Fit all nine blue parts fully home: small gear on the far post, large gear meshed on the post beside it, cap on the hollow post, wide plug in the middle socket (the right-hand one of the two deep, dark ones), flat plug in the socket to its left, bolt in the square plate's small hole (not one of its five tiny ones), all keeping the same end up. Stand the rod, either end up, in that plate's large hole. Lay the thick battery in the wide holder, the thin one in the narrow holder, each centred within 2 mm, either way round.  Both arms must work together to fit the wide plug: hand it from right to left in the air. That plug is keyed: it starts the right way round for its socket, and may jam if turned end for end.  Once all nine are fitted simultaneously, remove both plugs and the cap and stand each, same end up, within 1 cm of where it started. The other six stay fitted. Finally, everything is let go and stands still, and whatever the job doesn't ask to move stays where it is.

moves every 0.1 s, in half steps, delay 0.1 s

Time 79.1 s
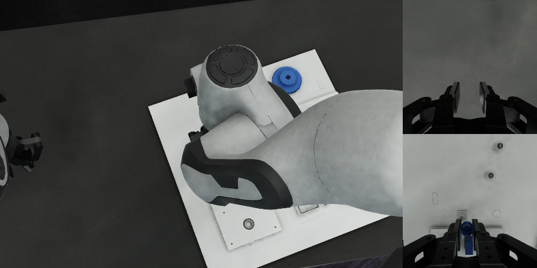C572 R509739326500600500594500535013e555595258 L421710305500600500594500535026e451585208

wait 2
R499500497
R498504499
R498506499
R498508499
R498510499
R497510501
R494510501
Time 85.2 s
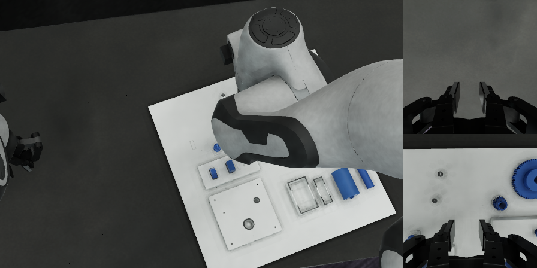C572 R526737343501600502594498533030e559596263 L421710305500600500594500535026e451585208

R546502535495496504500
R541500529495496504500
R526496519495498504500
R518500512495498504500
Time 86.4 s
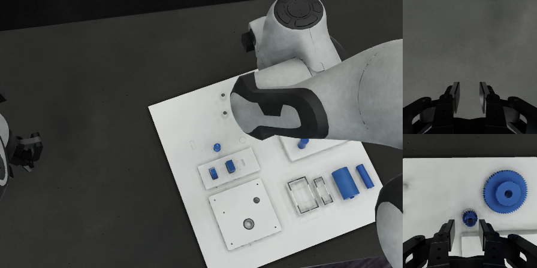C572 R535743350502600501594498533030e561600269 L421710305500600500594500535026e451585208

R504494505498496506500
R503492502498496506500
R503490502499496504500
R503490502
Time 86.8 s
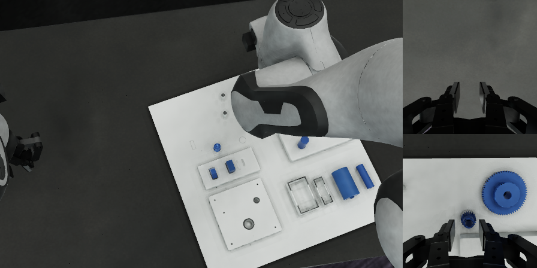C572 R535743350502600500594498534030e561600270 L421710305500600500594500535026e451585208

R503490502
R503492499
R501492498
R498494496
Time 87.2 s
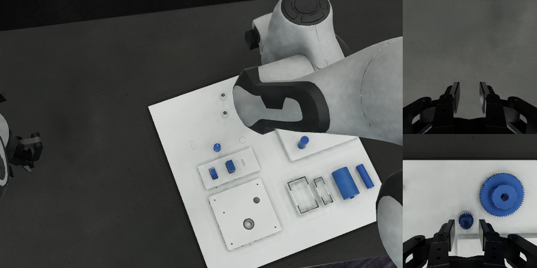C572 R536742351500600500594500535030e561600270 L421710305500600500594500535026e451585208

R496494495
R496494495
R499494494
R502494497
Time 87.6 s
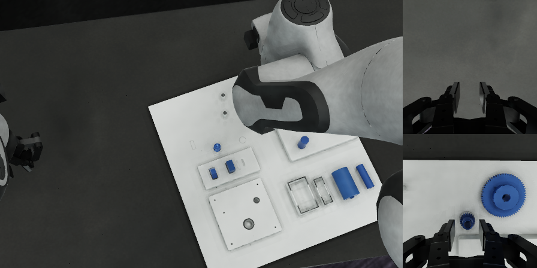C572 R536742351500600500594500535030e561600270 L421710305500600500594500535026e451585208

R502494497
R503496495
R503498495
R503500492
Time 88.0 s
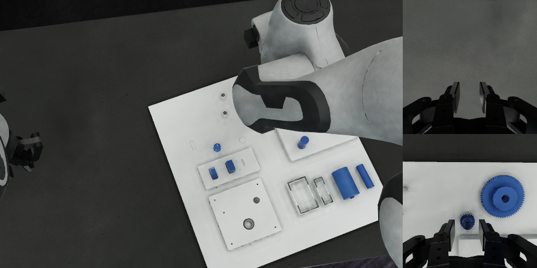C572 R536742351500600501594500535030e561600270 L421710305500600500594500535026e451585208

R503502492
R502502494
hold
R501506498
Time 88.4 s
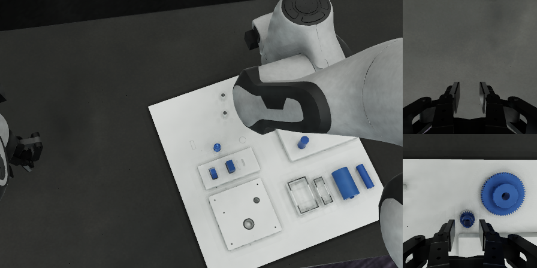C572 R536742350500600500594500535030e561600269 L421710305500600500594500535026e451585208

R502512501
R502516501
R501520503
R499524504
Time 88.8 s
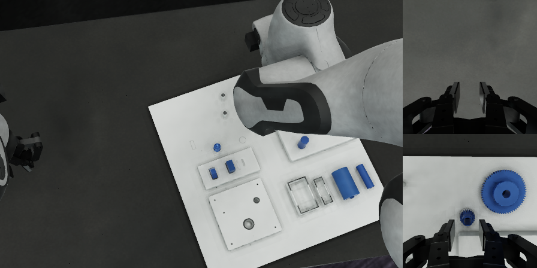C572 R536742350500600500594500535030e561600269 L421710305500600500594500535026e451585208

R499524509
R498526511
R498526513
R497526515
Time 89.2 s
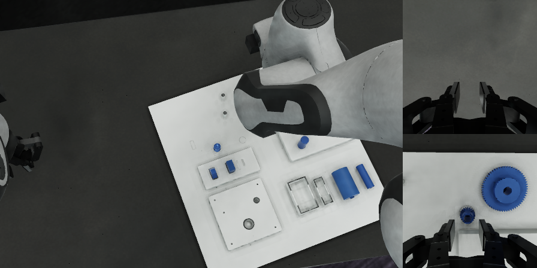C572 R536743349500600499594500535030e561600269 L421710305500600500594500535026e451585208

R497526515
R497524515
R496524517
R496522517
R497522515
R498516511
R498508511
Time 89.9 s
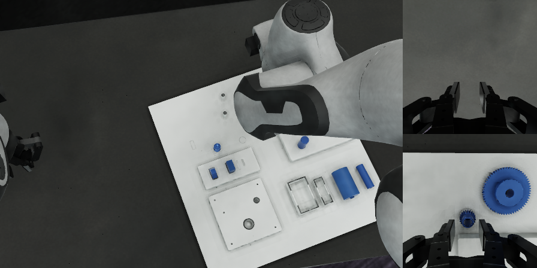C572 R536746349500600500594500535030e561601271 L421710305500600500594500535026e451585208

R498500511
R500496507
R501494503
R501496498
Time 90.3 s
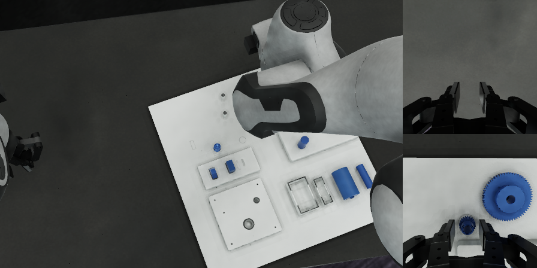C572 R536747351500600501594500535030e561602272 L421710305500600500594500535026e451585208

R503498495
R503498495
R503498495
R503498495
R503498495
R503498495
R502498497
R502496497
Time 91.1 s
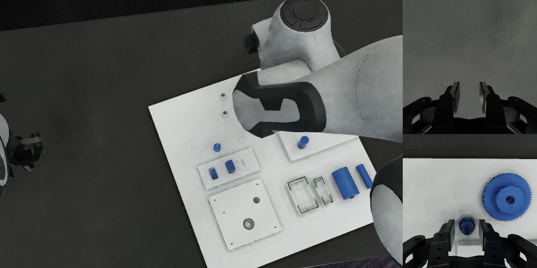C572 R536747351500600500594500535030e561602272 L421710305500600500594500535026e451585208

R501496498
R501496498
R499496497500502500470
R499496497500502500470
